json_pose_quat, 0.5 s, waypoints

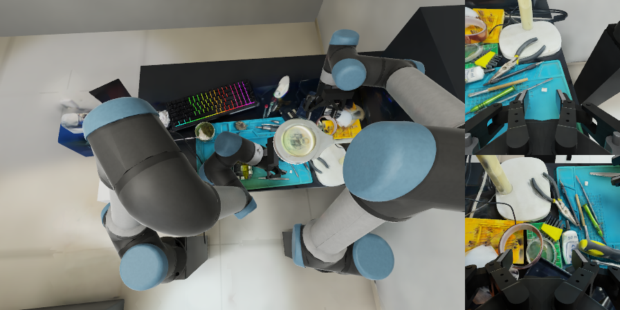R 485 -289 112, -38 -1 -92, -2 100 0, 85. L 308 -130 70, -7 -72 -69, -100 10 1, 40. Camera 75 56 898, 32 0 -95, -5 -100 -2
{"right": {"position": [0.485, -0.289, 0.112], "rotation": [0.194, 0.008, -0.981, 0.004], "gripper": 0.085}, "left": {"position": [0.308, -0.130, 0.070], "rotation": [0.292, 0.620, -0.680, 0.260], "gripper": 0.040}}

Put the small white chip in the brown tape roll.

{"right": {"position": [0.480, -0.289, 0.102], "rotation": [0.198, -0.001, -0.980, 0.003]}, "left": {"position": [0.302, -0.149, 0.060], "rotation": [0.300, 0.604, -0.691, 0.262]}}
